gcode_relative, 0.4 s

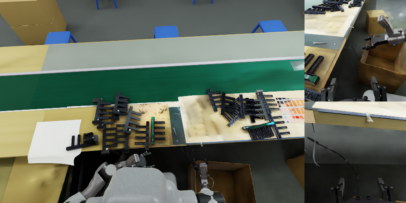R 251 -384 -102, 89 -11 -44, -6 -99 12, 70. L 244 -36 73, 22 -91 -36, -97 -23 0, 70. Camera 35 -49 1203, 48 -1 -87, -6 -100 -2

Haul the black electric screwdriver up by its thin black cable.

T1 G91 G1 X0.4 Y3.8 Z-20.5
T2 G91 G1 X-5.1 Y-19.5 Z-11.7 A-0.8 B-0.5 C-3.1 S70.2
